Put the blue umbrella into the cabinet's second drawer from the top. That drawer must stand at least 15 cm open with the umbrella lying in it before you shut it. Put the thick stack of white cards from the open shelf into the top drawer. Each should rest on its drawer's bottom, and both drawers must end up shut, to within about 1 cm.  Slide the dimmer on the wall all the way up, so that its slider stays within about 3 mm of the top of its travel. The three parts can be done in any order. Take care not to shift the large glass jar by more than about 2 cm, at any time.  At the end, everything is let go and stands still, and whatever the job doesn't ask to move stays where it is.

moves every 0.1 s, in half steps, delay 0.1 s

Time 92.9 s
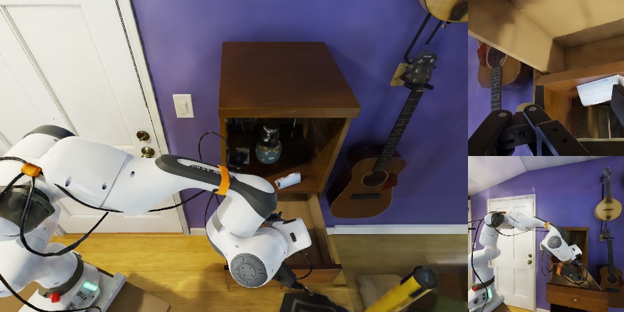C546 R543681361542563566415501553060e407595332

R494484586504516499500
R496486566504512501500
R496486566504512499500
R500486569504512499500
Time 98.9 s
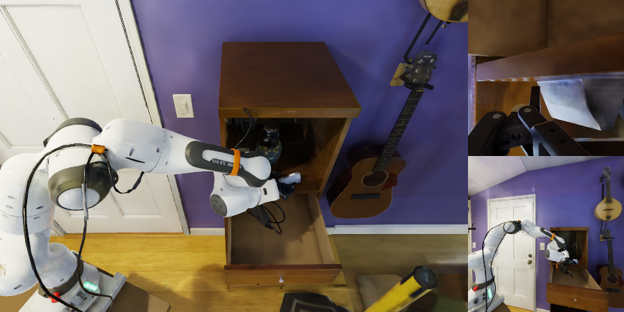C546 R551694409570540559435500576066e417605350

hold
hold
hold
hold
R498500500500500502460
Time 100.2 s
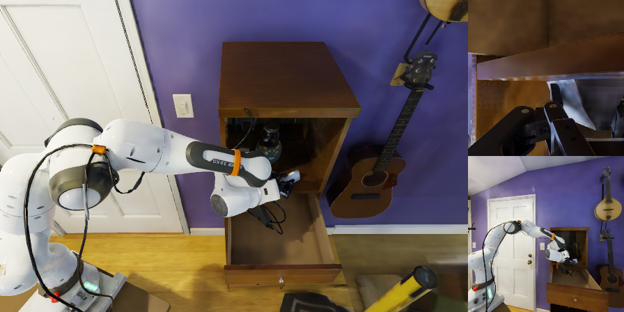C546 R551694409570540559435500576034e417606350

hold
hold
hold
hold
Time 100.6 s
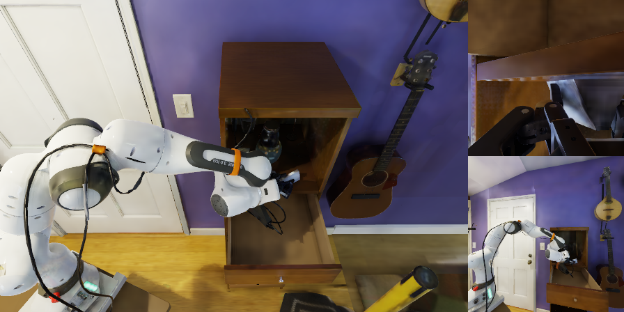C546 R551694409570540560435500576034e417606350

hold
hold
hold
R499480486
R501462474
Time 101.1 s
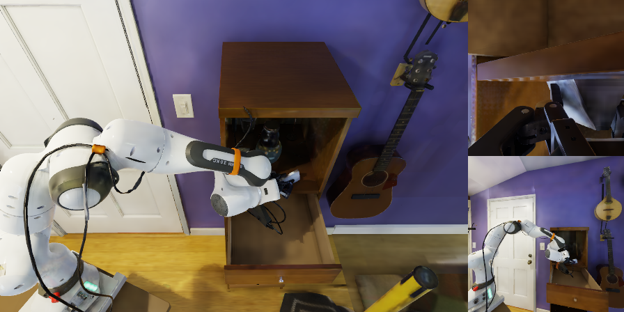C546 R551694409569541559435500576034e417605350

R506458444500502502490
R508462420500504502490
R507474418502506502490
R508490410499508504490
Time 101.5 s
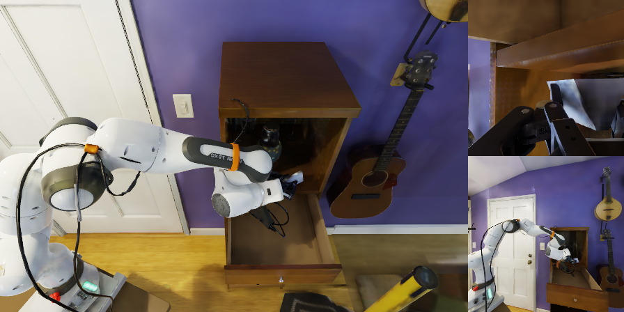C546 R553689402570542558436501577034e416603348

R508502410499508506490
R507504430499506504490
R509524441499510508490
R511542449496512509490
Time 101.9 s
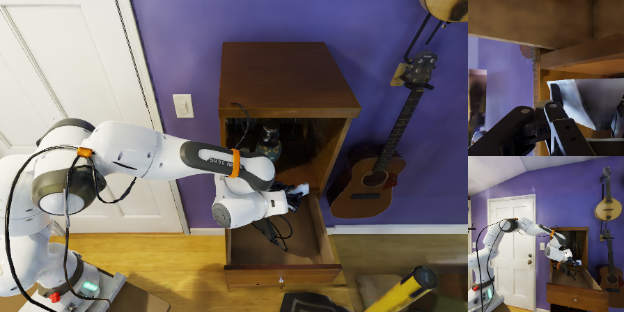C546 R555689390572545553440500580034e415602346

R513568464494516513490
R518590477494518513490
R522590490494518511490
R529596499494518509490
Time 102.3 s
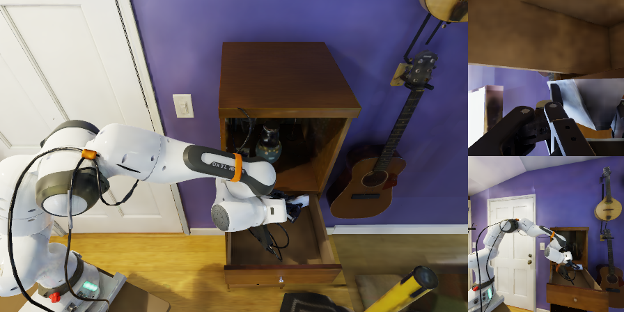C546 R555697383572552546446500584034e417604346

R532590502495516507490
R535582500495514503490
R533572498496508499490
R529562497496506497490
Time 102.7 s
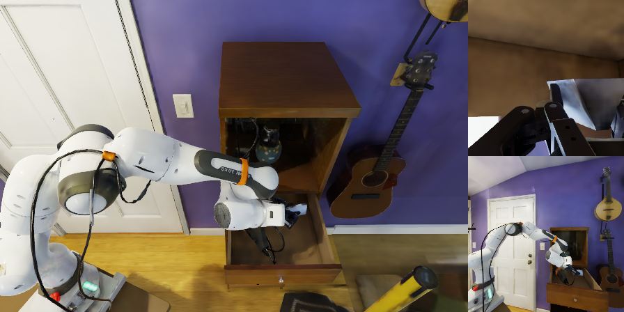C546 R556709384572557540452498588034e422610350

R527550495
R525540496
R522530500499500494490
R522524502499500494490
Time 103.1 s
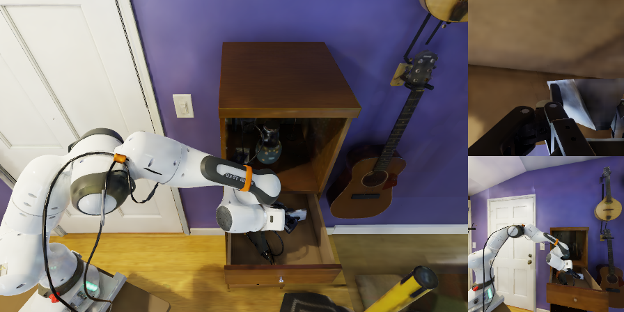C546 R556717383572559538454499589034e424614352

R520522502501500494490
R522522504501500494490
R520524504501498492490
R520522504501498492490
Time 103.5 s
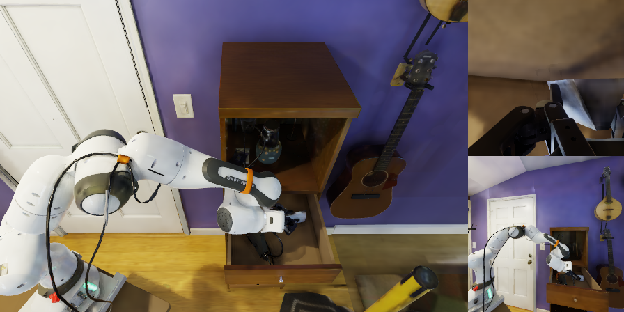C546 R556719383572559537455499589034e425615353

R520518504501498492490
R522512504501498492490
R520510504501498494490
R520510504501498494490
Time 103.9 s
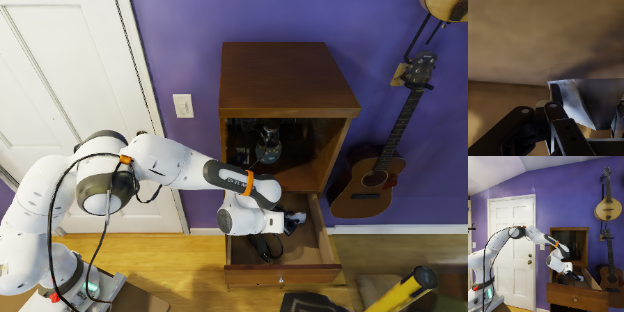C546 R557721383572559537455499589034e426616353

R518510503501498494490
R518510503501498494490
R516510503
R510510502
R506510501
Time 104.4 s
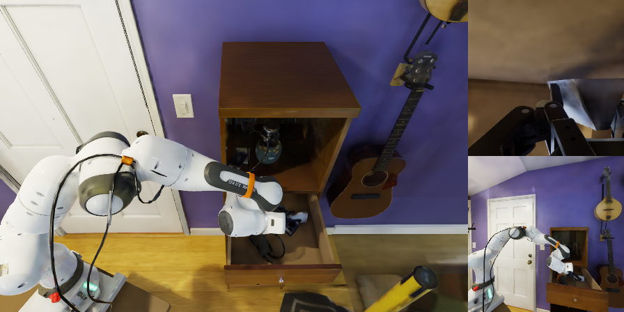C546 R559721383573557538454499589034e427617354

R500508500
R496508499
R496508499
R494506499
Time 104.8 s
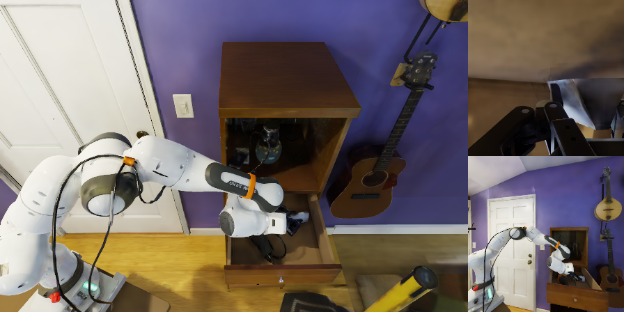C546 R560721383574556538454500589034e427618354

R494506499
R494506499
R494506499
R494506499
R494506499
R494506499
R494506499500500502520
R496506499500500502520
R496506499500500502520
R500496500500500500513
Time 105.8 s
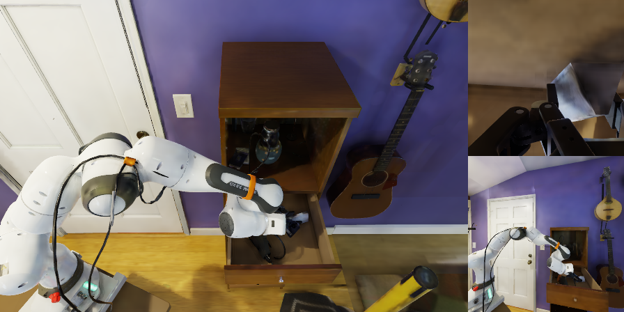C546 R559722383573557538454500589041e427619354

R500500500
R500500500500500500500
hold
hold
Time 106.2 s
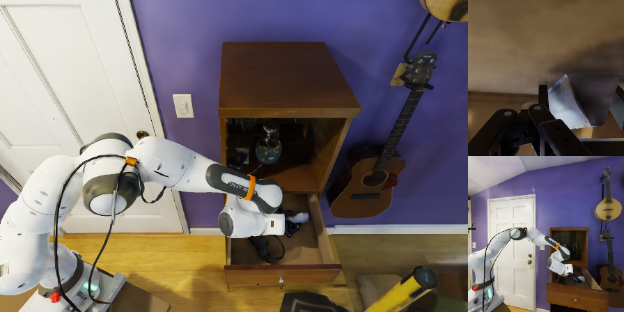C546 R558724384573557538453500589054e427619355

hold
R498460498
R496422497
R492388490500496502500
R486354487500490502500
R473340479498478502500
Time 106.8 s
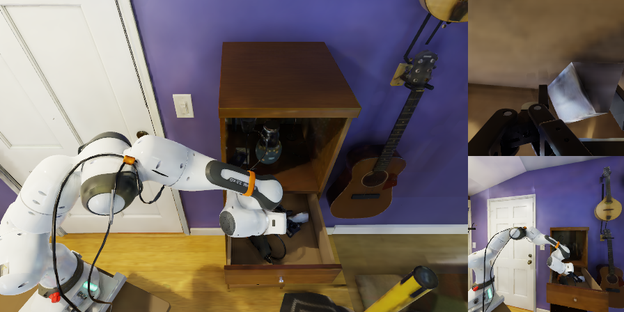C546 R559720383571559538452501588054e426617354

R459338466497468504500
R446354452497458506500
R433370445497450508500
R422396435498450510460
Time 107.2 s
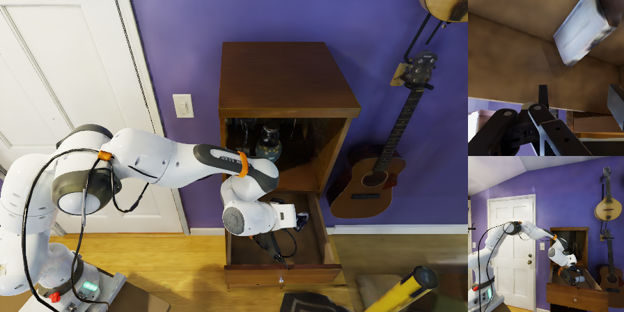C546 R557703378564562546439505579054e420607348

R418414426496454509460
R426432436499464508460
R428446436497466506460
R430454436497468506468
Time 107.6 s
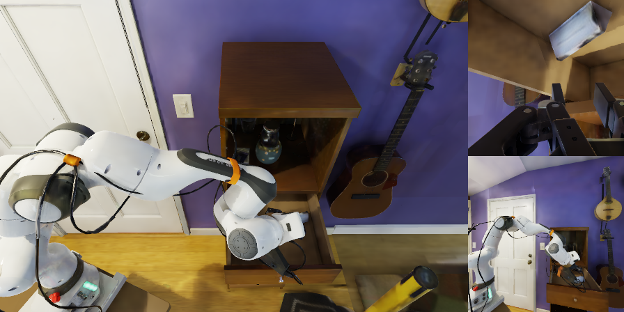C546 R549696367550566556423504564027e413600340

R429458430495466505478
R445458447498474502488
R446458441498474500500
R442460439496472499500
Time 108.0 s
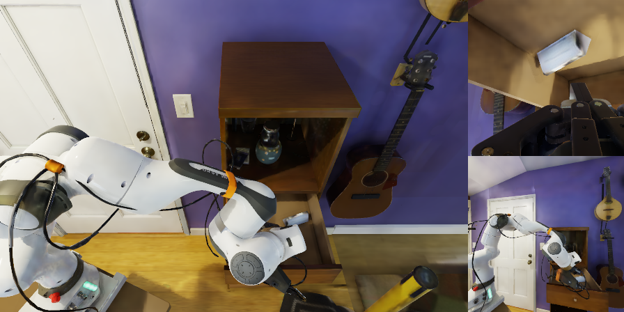C546 R542695358540569560416502554000e411598336

R436462429494468501500
R446460439496474499500
R447460435496472499500
R445460433496470499500
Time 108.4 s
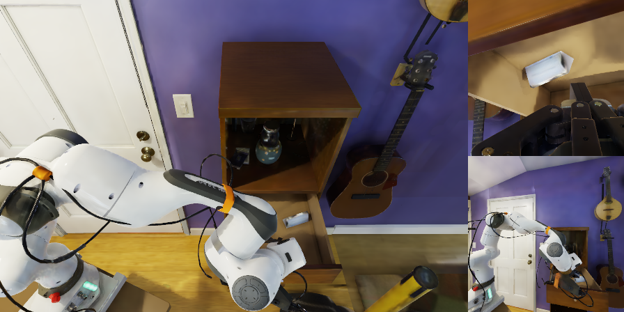C546 R535696347530572563409501542000e410597332

R442460426496466501500
R456458439496474499500
R459458434496474499500
R456462431494472499500
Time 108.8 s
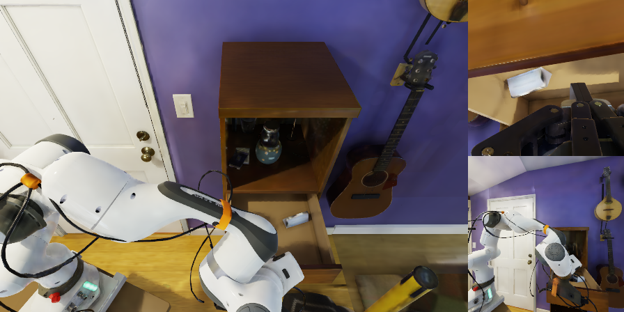C546 R527696337521573565405500530000e410597328

R451464422494468501500
R463466436496474499500
R468488439496476499500
R473512446496476501500
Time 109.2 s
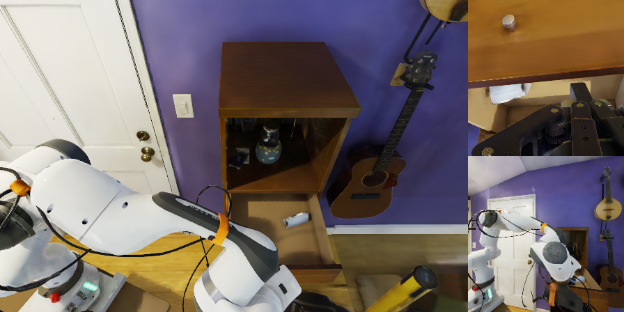C546 R520695327512575565402500519000e409597325

R478518455496478501500
R490526468498484500500
R500524480498488500500
R502520488498492498500
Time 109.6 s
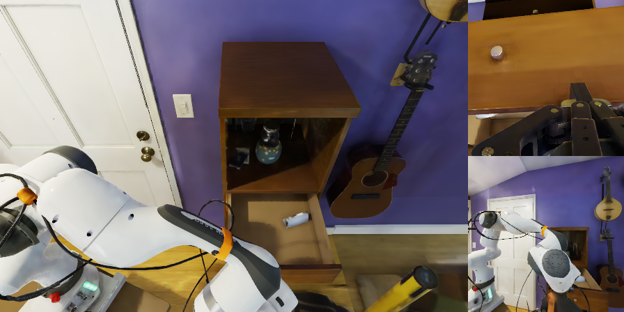C546 R516702322506576564401498511000e412599323

R505512493498494498500
R509504494499496496500
R514498492499496496500
R516494493499498494500
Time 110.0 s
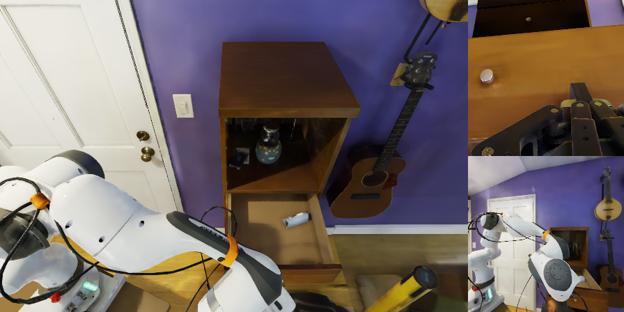C546 R514707322503576565400497509000e415601323

R518494493499498494500
R518494493499498494500
R519494495499500492500
R521488496499500492500
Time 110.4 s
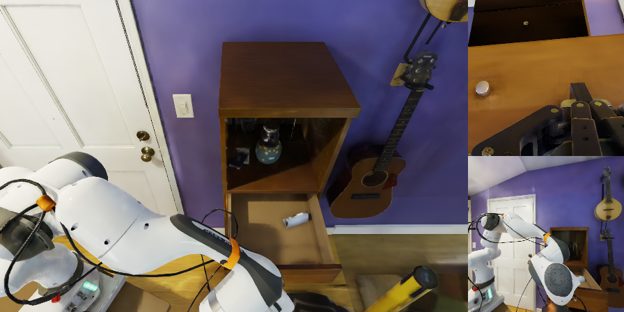C546 R514710322502577564400496508000e416602323

R521482498499500492500
R520476500501500492500
R520472500501500492500
R520472500501500492500
